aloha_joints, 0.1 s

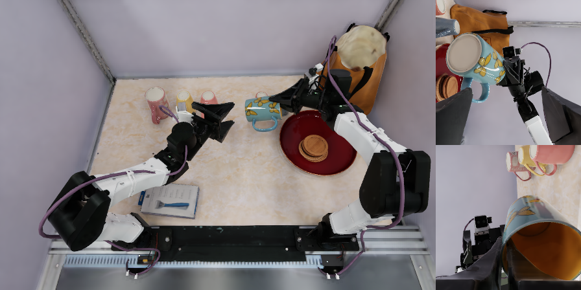R joints 2 91 64 4 -52 67, 401 -138 251, 53 81 -25, -8 -24 -97, 6. L joints -41 80 40 40 -8 -90, 333 9 262, 85 -53 -1, 1 -1 100, 86. Camera -107 17 855, 49 4 -87, 1 -100 -4
[-0.716, 1.391, 0.691, 0.696, -0.147, -1.564, 0.99, 0.039, 1.586, 1.120, 0.062, -0.907, 1.163, 0.07]

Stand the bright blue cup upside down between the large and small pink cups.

[-0.716, 1.391, 0.691, 0.696, -0.147, -1.564, 1.00, 0.082, 1.552, 1.066, 0.351, -0.969, 1.399, 0.00]
